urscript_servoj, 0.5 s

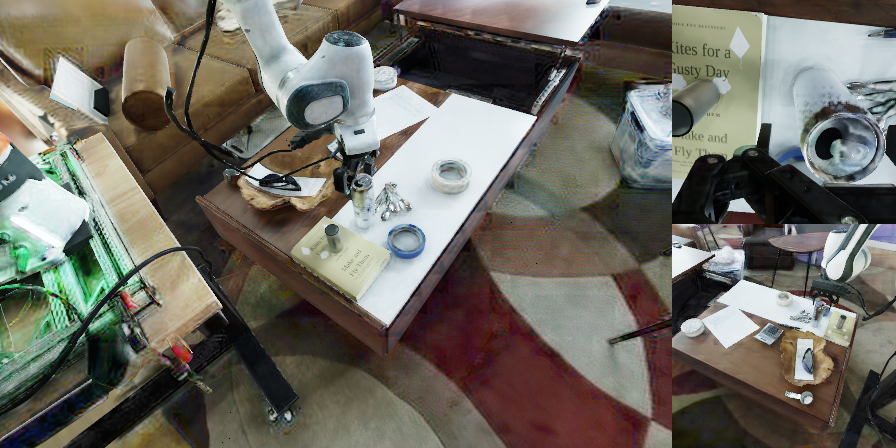R joints -18 58 1 -108 -5 166 61, 543 -156 145, -1 0 -100, 96 27 -1, 82. Camera 190 -613 746, 31 53 -79, 77 -63 -12
servoj([-0.3083, 1.0106, 0.0240, -1.8872, -0.0821, 2.9038, 1.0599])
rq_move(17)

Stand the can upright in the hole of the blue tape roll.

servoj([-0.2955, 1.0607, 0.0153, -1.8349, -0.0820, 2.9151, 1.0700])
rq_move(24)
